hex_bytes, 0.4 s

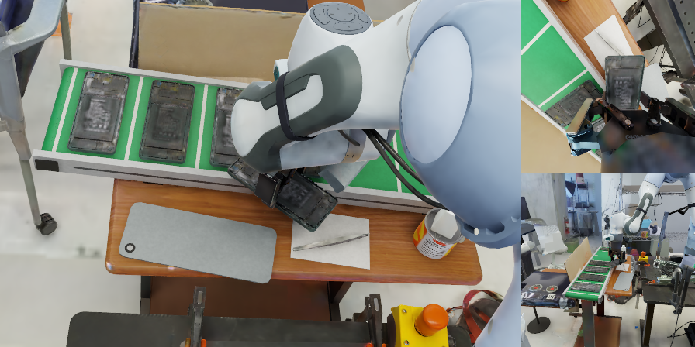R 160 816 535, 0 100 -2, -59 -2 -81, 75. Camera 893, 13 82 56, 99 -15 0

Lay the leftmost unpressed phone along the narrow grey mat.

55FBEC9258038073E84A0
